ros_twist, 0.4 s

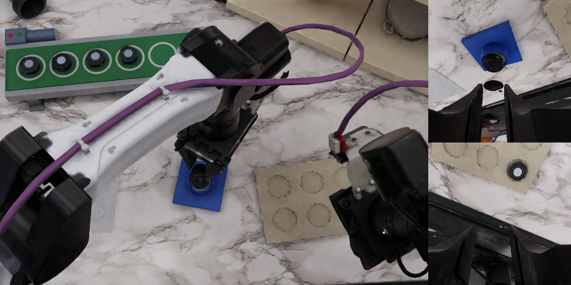R 171 -196 117, 28 17 -95, 51 -86 0, 43. L 277 31 86, -1 0 -100, -51 -86 1, 23. Camera 23 18 853, 35 0 -94, 3 -100 1

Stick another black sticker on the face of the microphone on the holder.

right_twist: {linear: {x: 0.000, y: 0.000, z: 0.000}, angular: {x: 0.00, y: 0.00, z: 0.00}}
right_gripper: {position: 0.044}
left_twist: {linear: {x: -0.005, y: 0.003, z: -0.022}, angular: {x: 0.03, y: 0.01, z: -0.01}}
left_gripper: {position: 0.013}
